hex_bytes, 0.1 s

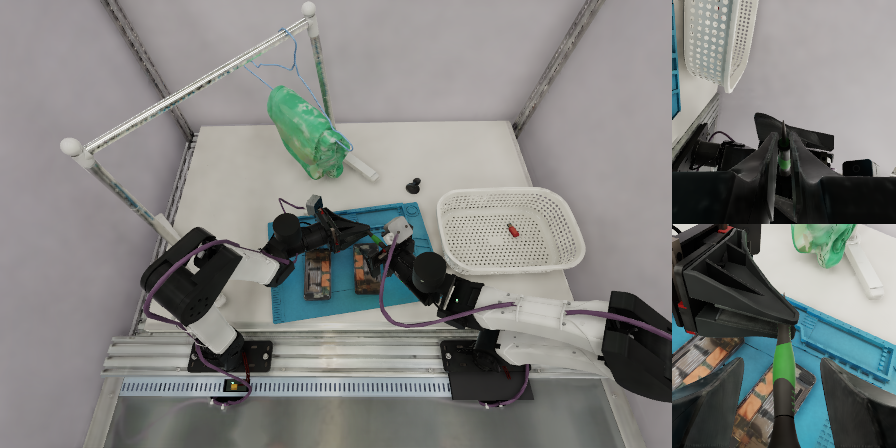R 72 691 340, -57 17 80, 81 -5 59, 64. L 49 681 373, 91 4 42, -8 -96 25, 10. Camera 851, -2 87 49, 100 2 0

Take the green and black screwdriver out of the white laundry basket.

8087FE7FF7FD80780A4A17FC8128007F17FB804FFF
